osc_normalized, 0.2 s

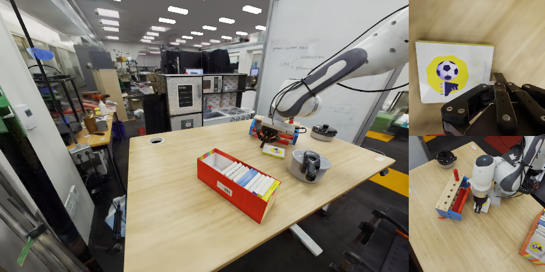R 649 37 21, 17 11 -98, 80 57 20, 2. Camera 241 647 406, 77 -46 -45, -50 -86 2

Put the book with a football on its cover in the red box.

[0.000, 0.000, 0.000, 0.000, 0.000, 0.000, 0.96]
